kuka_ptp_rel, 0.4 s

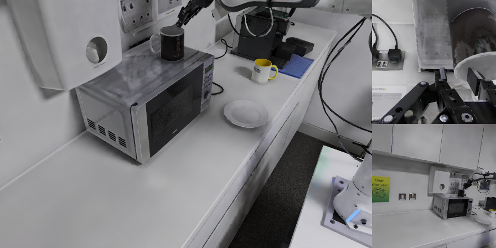R joints -1 9 -2 -87 2 134 -2, 757 -30 372, 59 -2 -81, 2 100 0, 36. Camera 230 820 745, 39 -66 -65, -85 -52 2

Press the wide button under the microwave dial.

PTP_REL {A1 -0.08, A2 -8.81, A3 0.08, A4 -11.30, A5 -1.42, A6 -0.18, A7 1.90}
GRIP(36.1)
